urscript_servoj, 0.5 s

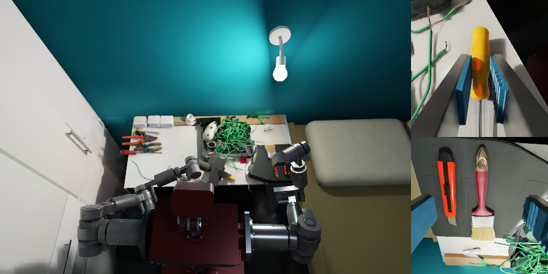R joints 146 -82 75 100 28 -141 22, 378 -392 168, 17 2 -98, -11 99 0, 73. L joints -116 -111 154 -69 -29 62 51, 355 -129 33, 4 -63 -78, -89 33 -30, 15. Camera -116 -49 1344, 48 3 -88, 4 -100 -2
servoj([2.5471, -1.4393, 1.3008, 1.7502, 0.4959, -2.4576, 0.3857]) # right
rq_move(3) # right
servoj([-2.0247, -1.9357, 2.6824, -1.1969, -0.5000, 1.0785, 0.8981]) # left
rq_move(203) # left

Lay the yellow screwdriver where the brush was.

servoj([2.5516, -1.4393, 1.2951, 1.7418, 0.4959, -2.4516, 0.3810]) # right
rq_move(1) # right
servoj([-2.0182, -1.9360, 2.6808, -1.1721, -0.4985, 1.0557, 0.9127]) # left
rq_move(148) # left
